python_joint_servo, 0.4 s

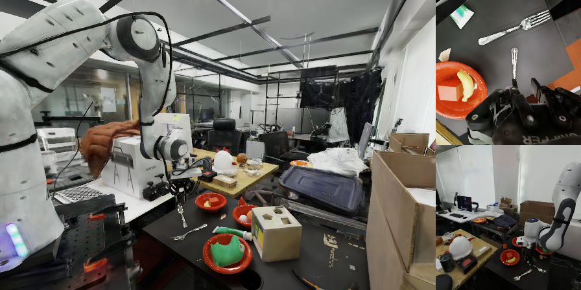R joints 8 43 9 -126 -25 167 -38, 471 189 120, -2 -1 -100, -97 24 2, 32. Camera 169 -561 548, 56 81 -20, 82 -57 0
arm.servo_j([0.148, 0.749, 0.156, -2.206, -0.434, 2.922, -0.670])
arm.gripper.move(0.032)

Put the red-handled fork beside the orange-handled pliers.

arm.servo_j([0.202, 0.817, 0.149, -2.114, -0.431, 2.919, -0.641])
